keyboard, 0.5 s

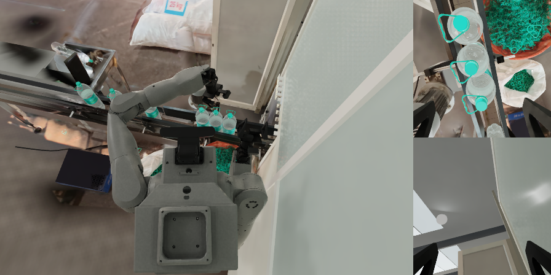R 222 783 485, 16 -94 30, 99 16 -4, 89. L 56 995 766, 20 98 -4, -46 6 -89, 88. Camera 1488, 1 89 47, 100 -1 0

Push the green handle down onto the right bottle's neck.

L> d1 f2 s1 z2
